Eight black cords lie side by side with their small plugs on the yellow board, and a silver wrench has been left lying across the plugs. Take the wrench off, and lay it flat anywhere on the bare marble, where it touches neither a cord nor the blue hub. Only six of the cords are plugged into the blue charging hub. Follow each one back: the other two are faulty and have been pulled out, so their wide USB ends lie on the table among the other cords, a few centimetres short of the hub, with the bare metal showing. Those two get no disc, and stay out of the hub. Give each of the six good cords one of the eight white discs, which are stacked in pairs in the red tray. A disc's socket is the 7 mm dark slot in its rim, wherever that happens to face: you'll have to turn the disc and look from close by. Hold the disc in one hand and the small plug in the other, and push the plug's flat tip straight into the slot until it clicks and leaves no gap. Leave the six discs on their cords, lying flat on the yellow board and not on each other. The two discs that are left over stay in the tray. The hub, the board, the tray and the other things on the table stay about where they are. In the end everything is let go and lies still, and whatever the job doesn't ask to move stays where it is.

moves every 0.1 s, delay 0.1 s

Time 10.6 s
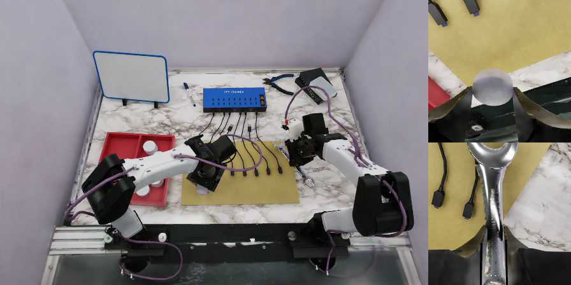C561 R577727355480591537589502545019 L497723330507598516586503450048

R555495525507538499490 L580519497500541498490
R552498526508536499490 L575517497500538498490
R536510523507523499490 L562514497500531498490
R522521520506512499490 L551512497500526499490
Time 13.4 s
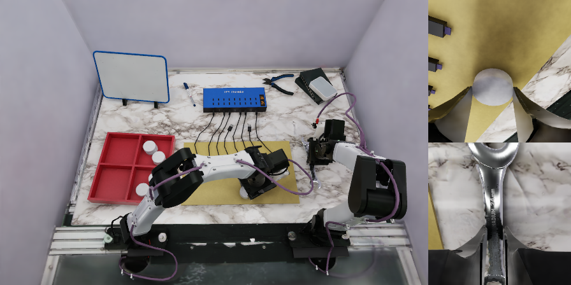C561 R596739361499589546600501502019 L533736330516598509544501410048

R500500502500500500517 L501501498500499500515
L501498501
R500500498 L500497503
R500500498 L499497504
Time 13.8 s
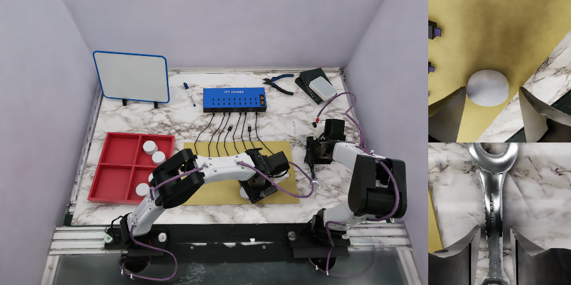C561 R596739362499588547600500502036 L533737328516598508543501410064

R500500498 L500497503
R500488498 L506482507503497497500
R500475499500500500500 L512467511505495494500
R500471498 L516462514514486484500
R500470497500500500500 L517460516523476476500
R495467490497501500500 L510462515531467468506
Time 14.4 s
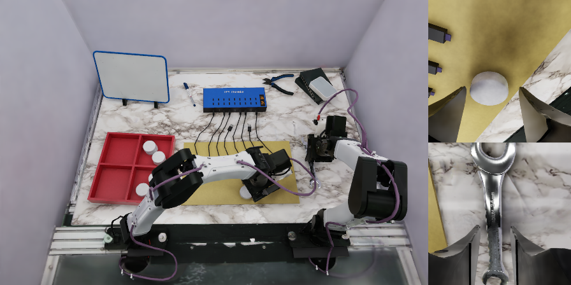C561 R596734363499588547600500502036 L535734330520597514547503412064

R490464483494502501500 L511461514536462461506
R473471475484503500500 L513463515539459457508
R458480470475504500500 L511464517540457456500
R445492468469503500500 L507472516538459459506
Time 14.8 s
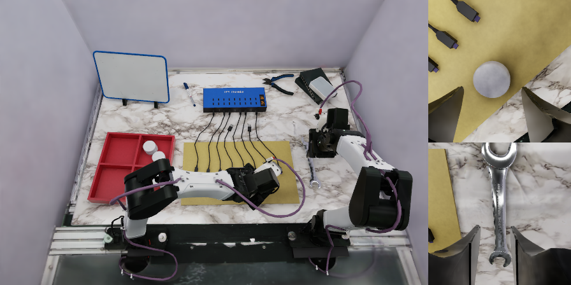C561 R592725362500590543600500502036 L533731329533581548571512431071

R443502464466504500500 L502478513537461461500
R450504466470505499500 L501481510529470469500
R456501472475505499500 L501484509522477475500
R465500481484504499500 L501494509514485484500
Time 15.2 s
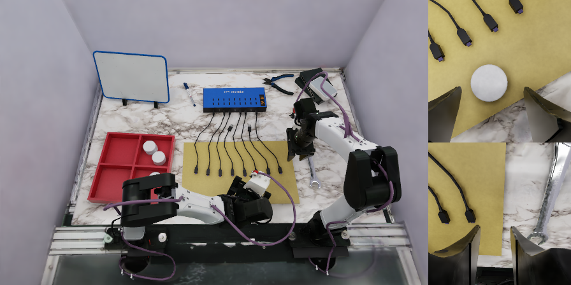C561 R574725357498599517600501504036 L533730327535553577589508455076

R472502488491503499500 L499504509508490490500
R483502487494502499500 L496510507505494495500
R491501487496502499500 L495512507504495498500
R497499490497502499500 L495506506504495498500
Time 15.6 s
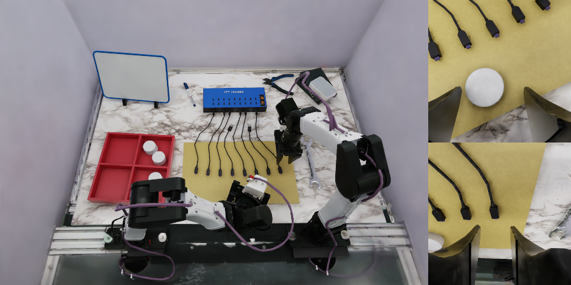C561 R565727355499600508600501503036 L534732328533546583592504461076

R500498491497501499500 L496501506504496498500
R500498491497500498500 L497497505503496497500
R501498491497500498500 L496495506503496497500
R501498491497500498500 L495496505503496498500
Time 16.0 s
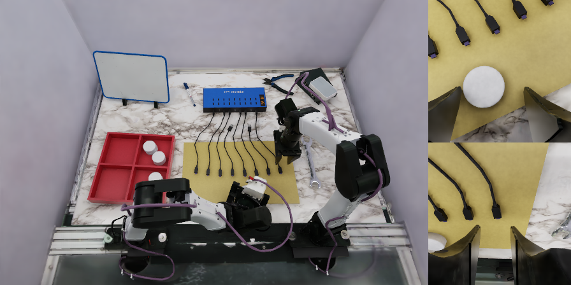C561 R564727355499600508600501502036 L534734328533545583592504461076

R501498491497500499500 L495496505503496498500
R501498492 L496496504503497498500
R501498493 L497497503502497499500
R501498495 L499497502
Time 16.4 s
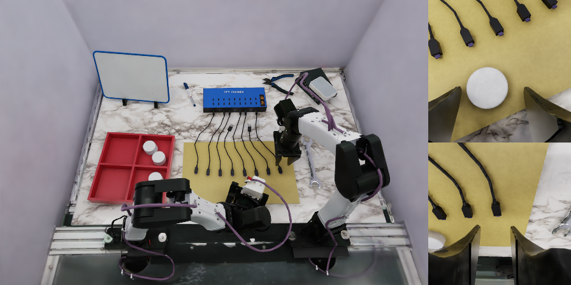C561 R564727354500600506600500502036 L533734329532543584593504463076

R500499497 L500498501
R500499499
hold
hold
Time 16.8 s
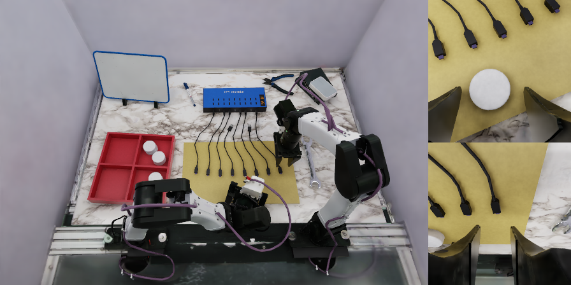C561 R565727353500600505600500502036 L532734330530542585594503465076

R500509500501495500500
R500520499501490500500
R500527498501488500500
R501531497500487500500 L502499500
R501528499500490500500 L502498500
R500526500499493500500 L503498500
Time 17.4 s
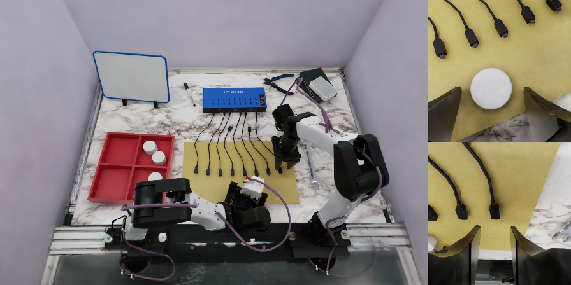C561 R565731351500600506600500509036 L532734330530543585594504465076

R500523499499496500500 L503498500
R500521498499497500500 L502499499
R500515501
R500510504501497501500
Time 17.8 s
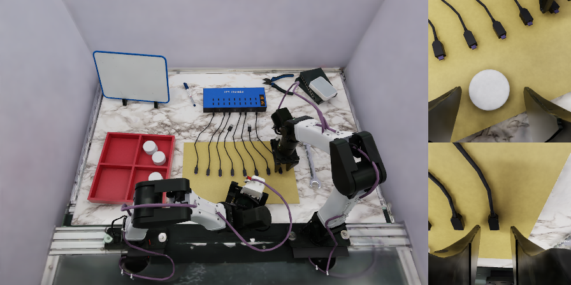C561 R565736351500600505599499511036 L532733330530542585594504465076

R500508505
R500506504
R500506502
R501506501
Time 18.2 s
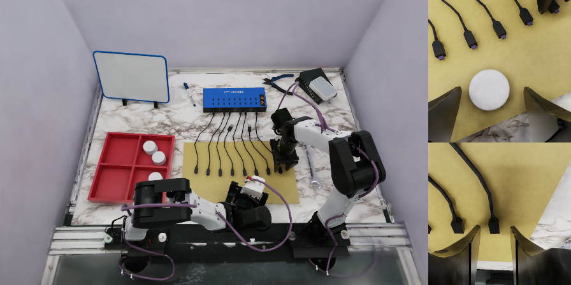C561 R565736352500600506599500512036 L532733330530542585594504465076

R501506501
R501506501
R501506500
R501506499
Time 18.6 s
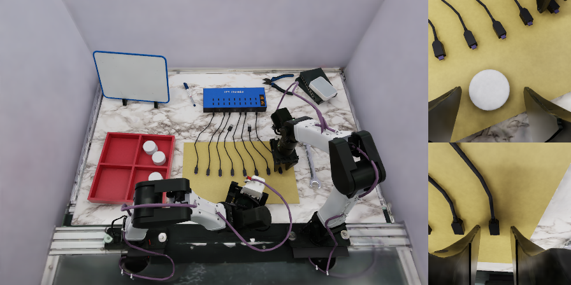C561 R565736353499600508599500513036 L532733330530542585594504465076

R501505498
R500503498
hold
hold
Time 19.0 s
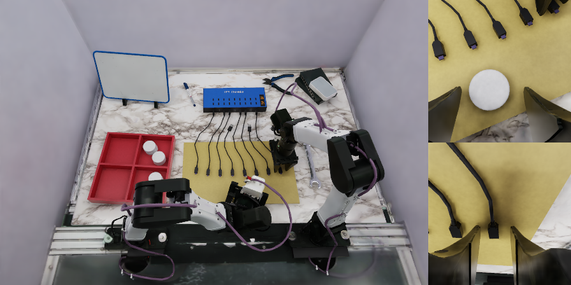C561 R565738352499600507599500515036 L532733330530542585594504465076

hold
R500500499499501500464 L500500500500501500460
R500500499499501500464 L500500500500501500460
R500500499499501499476 L500500500500501500471
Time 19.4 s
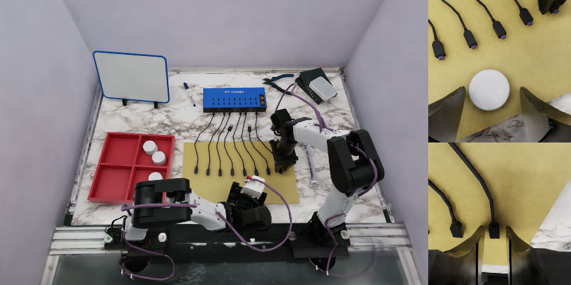C561 R564738352499600507599500515018 L532733330530542585594504465057

R500500499500501499490 L500500500500501500489
R500500500500501499490 L500500500500500500489
R501499500500501499490 L500500500500500500489
R501496503 L505494505
R500492506501501500490 L510488510500499501490
R500489508 L529487516
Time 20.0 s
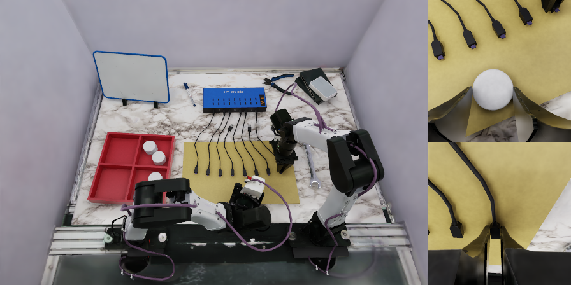C561 R564738352499600506599500515012 L533733330530543585594503465048

R500486511 L546487521500500502490
R500488517 L561495524500500504490
R500491522502502500490 L564506523500501507490
R500496520 L561512524500501507490
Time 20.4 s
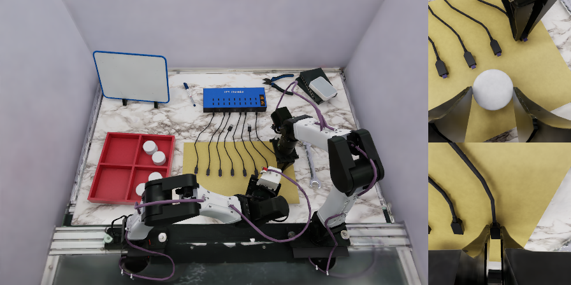C561 R565736353499600505599500514012 L549727335532541585594498465048

R499498516 L557511525500501506490
R498498508502499500490 L536510524500500504490
R496498504502498500490 L519509522501500503490
R496497504 L500514515500500505490
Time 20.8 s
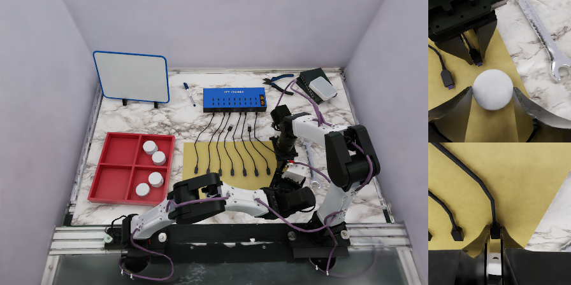C561 R565737355500600504599500513012 L568729342533541585594499465048

R497496505 L495517510500499505490
R497497505 L498515503500500504490
R497497505 L499513498500501503490
R497497505 L500510498
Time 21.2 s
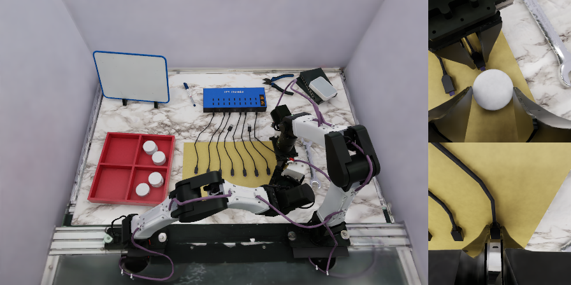C561 R565737355500600504599500513012 L567732344531542585594501465048

R497496505 L500508499
R498497505 L499508500
R498497505 L499508501
R499497505 L499508500
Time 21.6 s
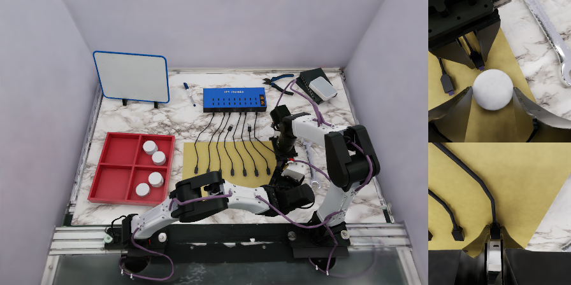C561 R565737355500600504599500513012 L567732344532543585593501464048

R499497505 L499507500
R499497505 L499507500
R499497504 L499507500
R499497504 L499504501
